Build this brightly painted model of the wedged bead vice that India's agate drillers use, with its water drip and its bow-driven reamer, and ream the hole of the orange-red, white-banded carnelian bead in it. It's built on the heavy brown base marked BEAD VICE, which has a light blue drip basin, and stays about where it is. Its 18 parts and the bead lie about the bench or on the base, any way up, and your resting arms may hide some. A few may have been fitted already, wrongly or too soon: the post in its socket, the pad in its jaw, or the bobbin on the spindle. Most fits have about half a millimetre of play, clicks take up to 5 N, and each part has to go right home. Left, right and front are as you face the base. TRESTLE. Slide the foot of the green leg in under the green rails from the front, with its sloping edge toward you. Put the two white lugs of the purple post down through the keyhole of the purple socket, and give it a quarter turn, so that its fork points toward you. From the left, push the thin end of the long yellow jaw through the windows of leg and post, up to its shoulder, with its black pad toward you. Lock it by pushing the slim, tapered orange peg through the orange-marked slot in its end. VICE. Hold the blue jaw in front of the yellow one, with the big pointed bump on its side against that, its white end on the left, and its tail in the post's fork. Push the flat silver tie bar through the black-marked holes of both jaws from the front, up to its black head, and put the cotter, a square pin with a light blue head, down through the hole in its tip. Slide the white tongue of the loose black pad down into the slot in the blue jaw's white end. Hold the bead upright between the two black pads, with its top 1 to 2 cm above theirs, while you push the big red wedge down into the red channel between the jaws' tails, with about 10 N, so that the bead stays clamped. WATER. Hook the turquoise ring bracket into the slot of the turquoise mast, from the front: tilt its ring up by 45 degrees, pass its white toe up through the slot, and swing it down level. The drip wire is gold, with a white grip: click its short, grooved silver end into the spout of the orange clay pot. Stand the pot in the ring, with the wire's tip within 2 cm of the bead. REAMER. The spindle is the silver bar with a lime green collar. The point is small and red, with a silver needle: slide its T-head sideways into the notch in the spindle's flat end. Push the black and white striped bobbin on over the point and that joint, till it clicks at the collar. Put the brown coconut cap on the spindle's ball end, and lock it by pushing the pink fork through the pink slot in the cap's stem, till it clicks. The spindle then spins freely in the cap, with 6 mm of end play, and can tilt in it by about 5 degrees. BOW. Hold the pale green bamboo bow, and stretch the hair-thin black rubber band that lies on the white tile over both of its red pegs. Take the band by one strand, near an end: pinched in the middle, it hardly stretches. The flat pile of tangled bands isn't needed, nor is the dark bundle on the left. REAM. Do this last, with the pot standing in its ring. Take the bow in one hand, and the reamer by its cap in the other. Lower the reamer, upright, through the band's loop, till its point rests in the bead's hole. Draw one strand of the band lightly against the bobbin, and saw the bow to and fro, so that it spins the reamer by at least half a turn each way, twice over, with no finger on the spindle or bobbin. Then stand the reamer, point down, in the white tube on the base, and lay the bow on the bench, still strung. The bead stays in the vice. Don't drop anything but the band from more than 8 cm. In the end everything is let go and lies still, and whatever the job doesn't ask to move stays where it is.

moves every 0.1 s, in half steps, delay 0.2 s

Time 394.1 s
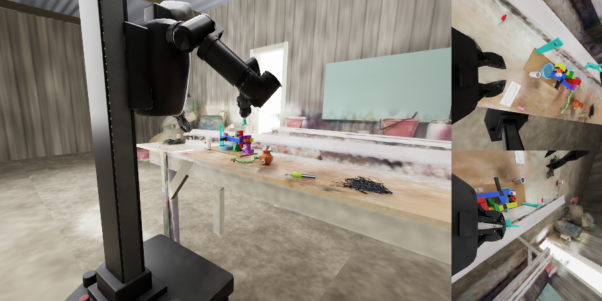C510 R524512593503563577590464526005e531484466 L437536621547585477464495407032e340454589

R366498576488476482495e480440632
R387498558489476476495e477434616
R414498542491480471495e473432597
R439500532493484471495e472436580
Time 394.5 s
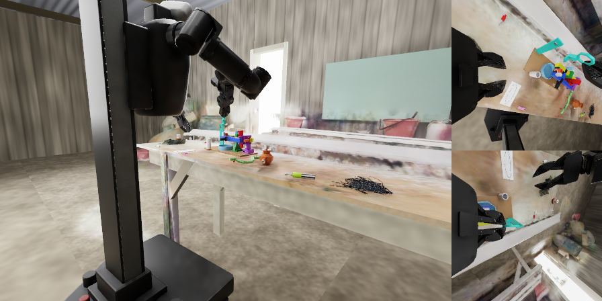C510 R494512611495569572581461543005e528475494 L437536621547585477464495407032e340454589

R460498524495488472495e475444562
R478500514496492478495e479458543
R489498508497496486495e488474525
Re496488509
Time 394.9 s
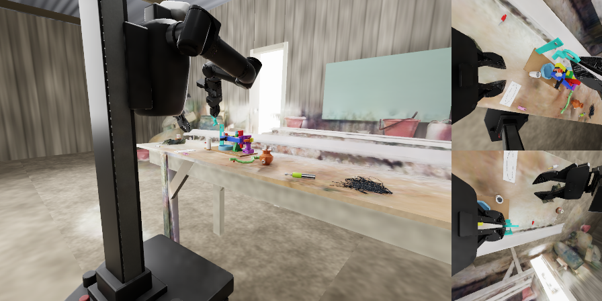C510 R482512617500573568568450554005e523464509 L437536621547585477464495407032e340454589

hold
hold
hold
hold
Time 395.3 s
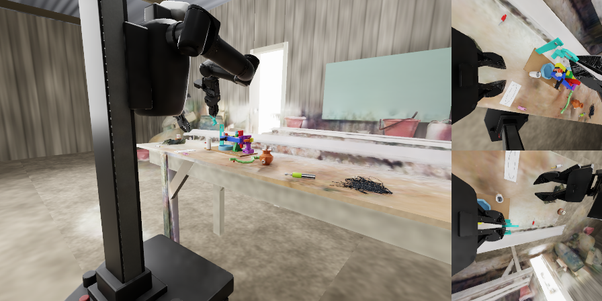C510 R481512617503574568565447555005e521461512 L437536621547585477464495407032e340454589

R507518507e501504496
R520552519e502512491
R526564518e504514489
R519544503e503508493
R504512499
hold
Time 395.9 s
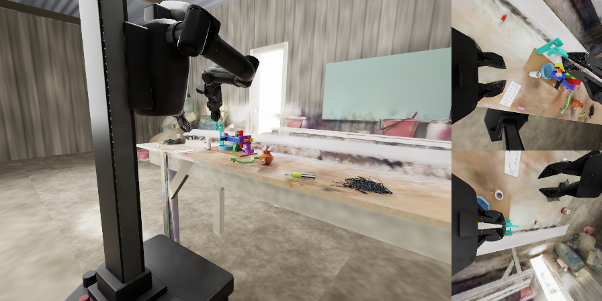C510 R484520620503574568565447555005e522463511 L437536621547585477464495407032e340454589

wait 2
R502496502
R505494503
R504496501
hold
